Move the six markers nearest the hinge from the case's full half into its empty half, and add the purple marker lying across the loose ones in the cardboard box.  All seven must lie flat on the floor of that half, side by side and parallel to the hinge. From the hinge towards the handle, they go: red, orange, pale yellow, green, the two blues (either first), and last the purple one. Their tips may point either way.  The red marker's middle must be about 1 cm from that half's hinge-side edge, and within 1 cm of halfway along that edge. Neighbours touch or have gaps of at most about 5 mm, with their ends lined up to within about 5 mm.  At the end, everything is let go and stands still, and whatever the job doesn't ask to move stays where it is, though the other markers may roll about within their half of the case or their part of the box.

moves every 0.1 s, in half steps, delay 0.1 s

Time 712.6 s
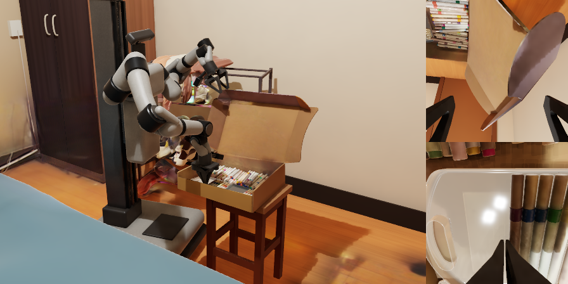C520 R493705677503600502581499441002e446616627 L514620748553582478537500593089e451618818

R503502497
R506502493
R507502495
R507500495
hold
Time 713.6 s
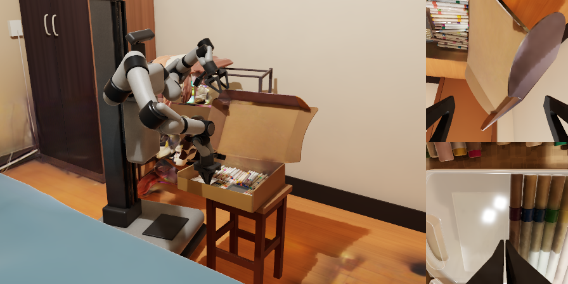C520 R495705676502600503581500441002e447613627 L514620748553582478537500593089e451618818

R494498502
R491496503
R491484503
R491470505
R493454498
R502440495501502497500
R507426491506502493500
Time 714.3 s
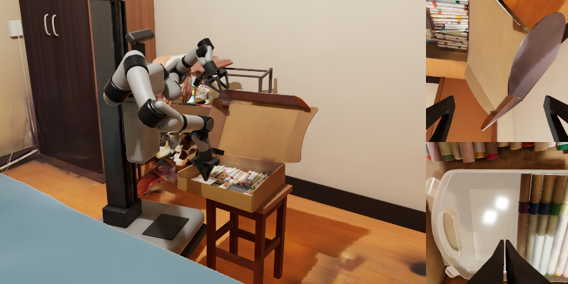C520 R493697678503600505581501441002e445608625 L514620748553582478537500593089e451618818

R508418488510500492500e472428476
R516418481514500491540e466420478
R528420479513500489540
R524448478508502493540
R523472483504502492525
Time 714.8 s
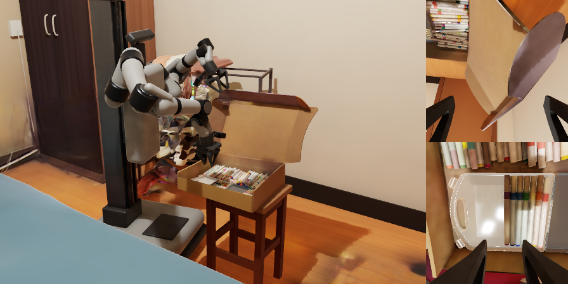C520 R498679673509599514581501441046e440596621 L514620748553582478537500593089e451618818

R514488491503500497513
R510492492
R511492489501500497500
R514492491
R513492489501500497500
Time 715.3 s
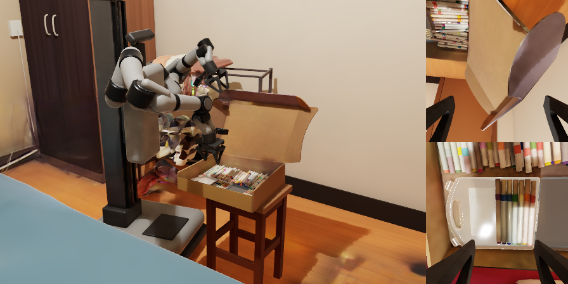C520 R499677673510598516581501441059e438593620 L514620748553582478537500593089e451618818

R515490490502500495500
R512492491
R507496491
R505498496
R505498496
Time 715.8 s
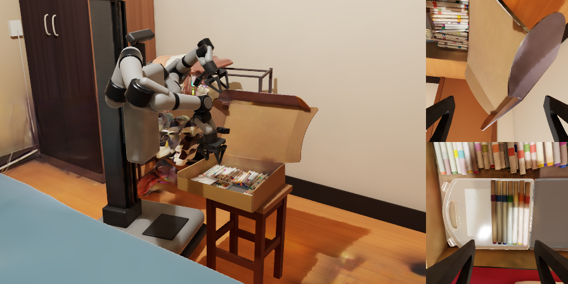C520 R501677672512598518581501442059e437592620 L514620748553582478537500593089e451618818

R505498496
R505498496
R503498497
hold
hold
hold
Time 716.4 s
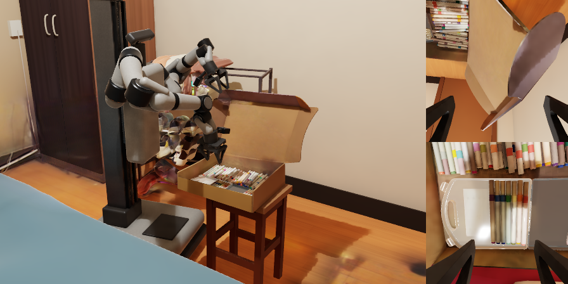C520 R501676672512598517581500441059e437592620 L514620748553582478537500593089e451618818

hold
hold
hold
hold
hold
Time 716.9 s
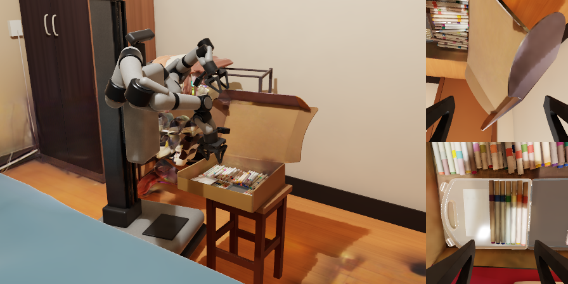C520 R501676672512598517581500441059e437592620 L514620748553582478537500593089e451618818

hold
hold
hold
hold
hold
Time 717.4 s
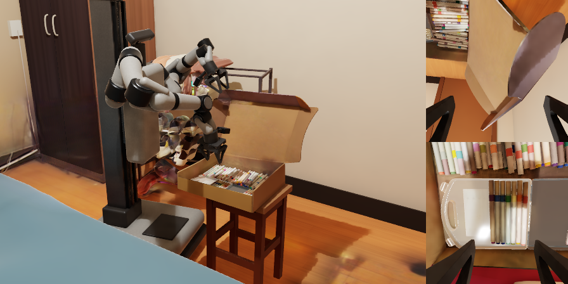C520 R501676672512598517581500441059e437592620 L514620748553582478537500593089e451618818

done
